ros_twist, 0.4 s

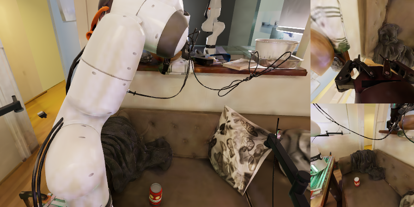R 742 -72 787, 41 29 -86, -90 -5 -44, 70. Camera -282 -255 1072, 87 20 -44, 23 -97 0

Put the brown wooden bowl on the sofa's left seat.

twist: {linear: {x: 0.148, y: 0.064, z: 0.222}, angular: {x: -0.26, y: -0.34, z: -0.30}}
gripper: {position: 0.069}
